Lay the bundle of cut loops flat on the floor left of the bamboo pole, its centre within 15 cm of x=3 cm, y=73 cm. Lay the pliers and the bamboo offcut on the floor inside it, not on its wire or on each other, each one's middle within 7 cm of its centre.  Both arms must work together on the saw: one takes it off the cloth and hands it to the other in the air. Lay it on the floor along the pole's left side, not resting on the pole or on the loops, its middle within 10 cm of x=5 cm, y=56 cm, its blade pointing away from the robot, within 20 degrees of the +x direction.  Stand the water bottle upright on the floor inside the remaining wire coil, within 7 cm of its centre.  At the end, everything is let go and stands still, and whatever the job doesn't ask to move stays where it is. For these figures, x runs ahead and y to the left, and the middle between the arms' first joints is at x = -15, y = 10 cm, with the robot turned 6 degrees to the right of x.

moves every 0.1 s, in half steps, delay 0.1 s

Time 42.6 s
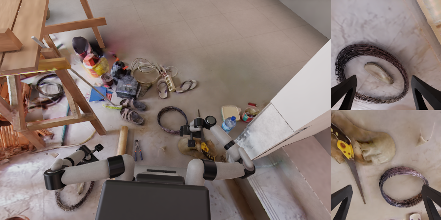C558 R549771370499600501400499508089e603713304 L386805339496600501572504431070e399685291

L574550589515556489500e495552538
L588552590515562489500e499554546
L606548589515568489500e505554552
L621538596515576491500e510550557
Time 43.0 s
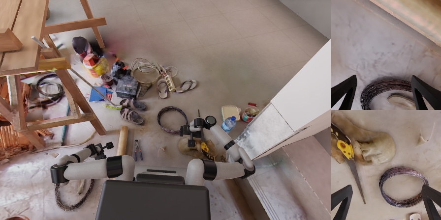C558 R549771370499600501400499508089e603713304 L400816354504599510538508408070e398694299

L632534587513580491500e516548563
L637536565510584493500e524546567
L638534549508586495500e531542568
L633528541506586500500e537536568
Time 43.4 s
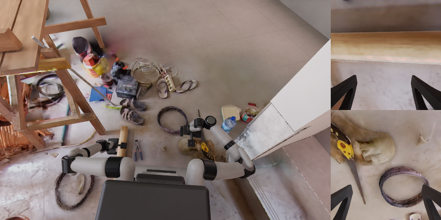C558 R549771370499600501400499508089e603713304 L420822367513598513488515402070e401702309

L626524528502586502500e543530567
L611522517500586506500e546524565
L595520512501582510500e550520559
L577516509501576512500e550514555
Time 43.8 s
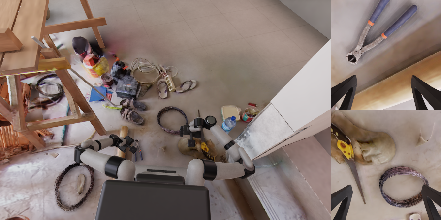C558 R549771370499600501400499508089e603713304 L442828372516599505434514426070e409708322

L563512506501570514500e549510549
L546510505501562516500e547506541
L535506508499554516500e542504535
L524504506499544514500e536502528
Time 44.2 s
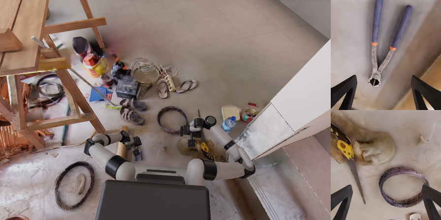C558 R549771370499600501400499508089e603713304 L452831373506600500407506464070e418710331

L516500507501532510500e525500520
L510500503500520506500e517498511
L506500500500508504500e508500505
L504500500
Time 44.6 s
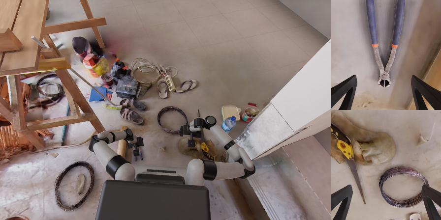C558 R549771370499600501400499508089e603713304 L454831374500600500402500482070e423710334

L504500498
L506498498
L506498498
hold
hold
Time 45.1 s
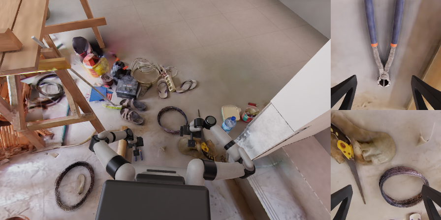C558 R549771370499600501400499508089e603713304 L454831374499600500402499482070e423711334

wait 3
L502512498500500500510
L502524498500500500510
L504534496498502498506
L502534496
L506530500
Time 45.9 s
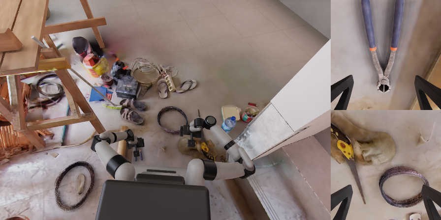C558 R549771370499600501400499508089e603713304 L453835373498600500401498483079e424713335

L510528499
L508528497
L506524498
L504522500
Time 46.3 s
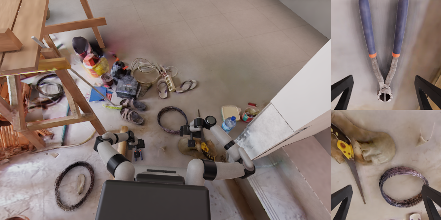C558 R549771370499600501400499508089e603713304 L454841373499600499401498484079e426718336

L504518502
L504518500
L504516500
L504516500
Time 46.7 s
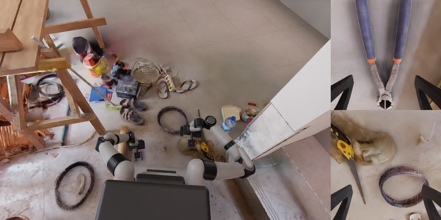C558 R549771370499600501400499508089e603713304 L454844373499600499401498484079e427720336

L504514502
L504514500
L504512500
L504510500
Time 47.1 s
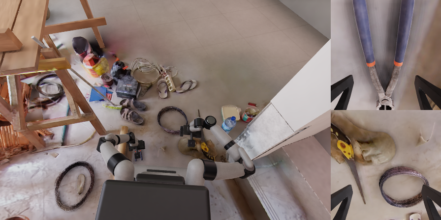C558 R549771370499600501400499508089e603713304 L454846373499600499401498484079e428722337

L504510502
L504510502
L502512500
L504512500
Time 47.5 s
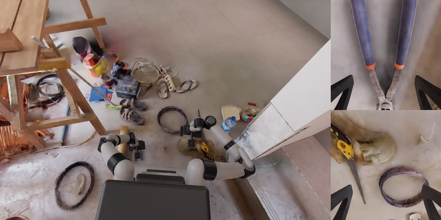C558 R549771370499600501400499508089e603713304 L454848373499600499401498484079e429724337

L504512500
L504512500
L502512500
L502512500
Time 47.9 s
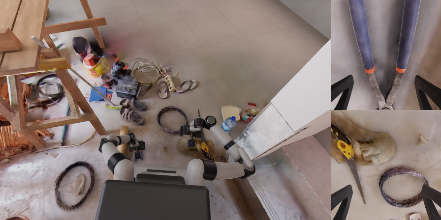C558 R549771370499600501400499508089e603713304 L454850373499600499401498484079e430726337

L504508500
L504504500
hold
hold
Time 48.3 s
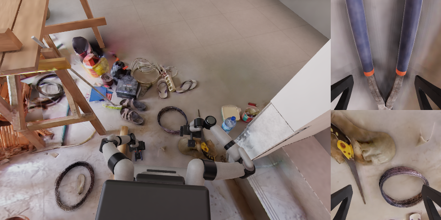C558 R549771370499600501400499508089e603713304 L454851373499600499401499483079e430726337

hold
hold
hold
hold
hold
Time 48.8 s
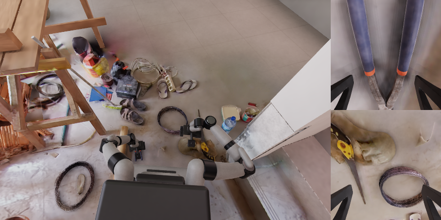C558 R549771370499600501400499508089e603713304 L455851373499600500401499483079e430727337

hold
L500500500500500500460
L500500500500500500460
L500500500500500500460
L502500500500500500460
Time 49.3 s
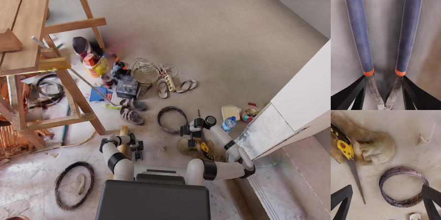C558 R549771370499600501400499508089e603713304 L454851373499600500401499483042e430727337

L502500498500500500462
L502500498500500500462
L500500498500500500462
L498472500
L498442500
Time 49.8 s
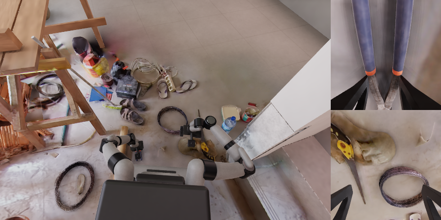C558 R549771370499600501400499508089e603713304 L455850373500600499401500484038e430725337

L482412507502492502490
L461396521504484504490
L433400520504474504490
L419410511502466504490
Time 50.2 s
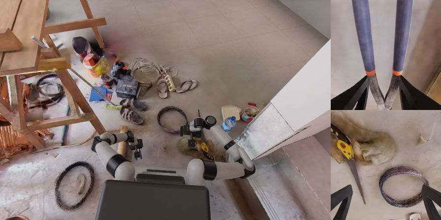C558 R549771370499600501400499508089e603713304 L453835372501600498403501477038e423714334

L410418506502462504490
L412416506502464502490
L416414508502464502490
L416414508502462504490
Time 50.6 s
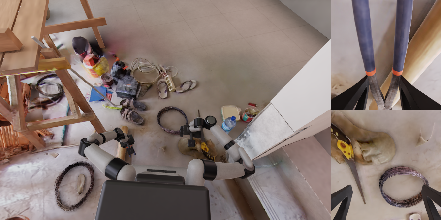C558 R549771370499600501400499508089e603713304 L438820372501600499411500454038e414700326

L420416503502464502490
L420416503502464502490
L420414503500462502490
L422414503500464500490
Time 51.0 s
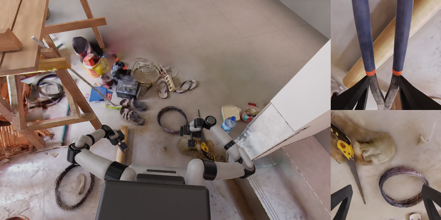C558 R549771370499600501400499508089e603713304 L422804372500600499426499432038e408690315

L424414503502464500490
L422412507504464500490
L448442507504478502490
L478472507504492502490
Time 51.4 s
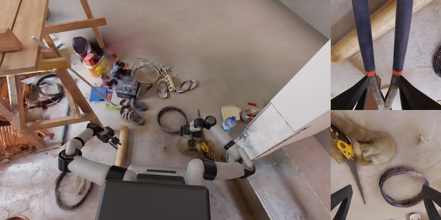C558 R549771370499600501400499508089e603713304 L408790372500600498444499417038e406683306

L500494504
L504496504
L504496502
L502494502
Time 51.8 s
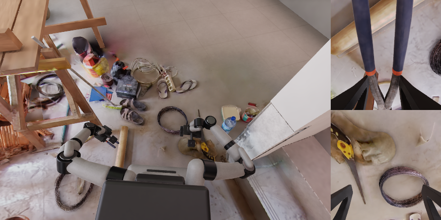C558 R549771370499600501400499508089e603713304 L406788372500600499446499416038e406682305

L502496502
L500496502
hold
hold
hold
